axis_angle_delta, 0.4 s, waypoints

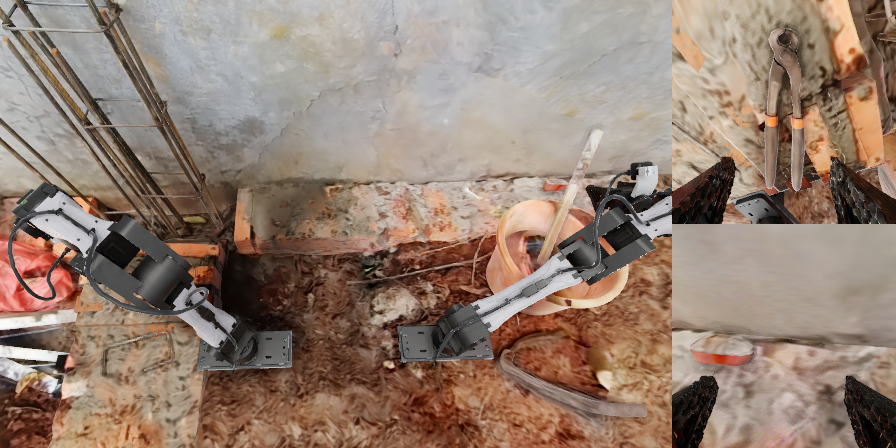R 354 -685 78, 84 16 -51, 14 -99 -9, 89. L 168 489 118, -3 -6 -100, 88 -48 0, 66. Camera -177 32 948, 46 -2 -89, -4 -100 0

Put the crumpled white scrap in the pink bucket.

right position: 1.2 5.0 -3.6; rotation: 0.86 -0.20 0.47 15.5; gripper: 9.0
left position: 0.0 0.0 0.0; rotation: 0.04 0.80 -0.60 0.1; gripper: 6.6
